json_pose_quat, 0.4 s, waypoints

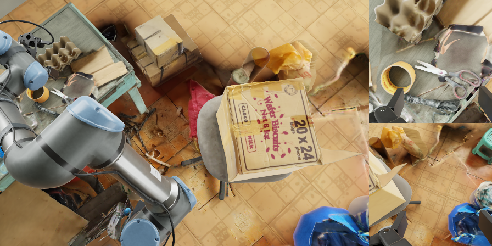R 375 -332 548, 48 2 -88, 3 -100 -1, 87. L 323 911 187, 6 3 -100, 30 -96 -2, 88. Camera 181 225 1297, 20 10 -97, 46 -89 0
{"right": {"position": [0.375, -0.332, 0.548], "rotation": [0.009, -0.969, -0.014, -0.247], "gripper": 0.087}, "left": {"position": [0.323, 0.911, 0.187], "rotation": [0.013, -0.988, -0.149, -0.030], "gripper": 0.088}}

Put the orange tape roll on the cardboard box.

{"left": {"position": [0.270, 0.954, 0.098], "rotation": [0.003, -0.986, -0.166, -0.002]}}
